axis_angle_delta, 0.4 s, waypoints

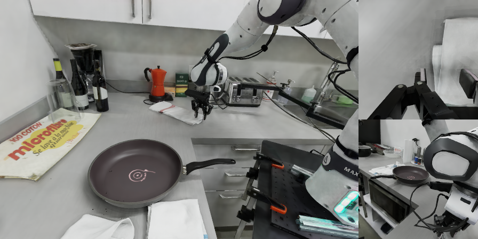R 534 -385 29, -2 4 -100, 97 -23 -2, 49. Camera 273 515 482, 36 -82 -46, -90 -43 7

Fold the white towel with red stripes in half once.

position: -0.1 -0.5 -0.3; rotation: -0.85 0.37 0.38 1.8; gripper: 4.9
